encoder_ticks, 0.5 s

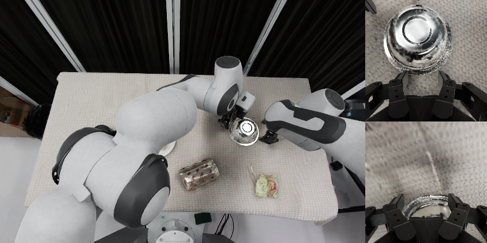R joints -27 29 17 -124 10 150 36, 553 -318 27, 3 23 -97, -98 22 2, 72. L joints -17 54 -19 -81 -4 130 50, 582 -180 26, -18 -26 -95, -85 53 2, 50. Camera 238 19 849, 36 0 -93, 9 -100 3
1736,2377,2244,635,2165,3758,2462,72,1852,2660,1830,1131,2004,3532,2615,50

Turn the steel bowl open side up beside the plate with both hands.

1758,2406,2233,660,2152,3780,2478,72,1837,2672,1835,1142,2009,3555,2604,50
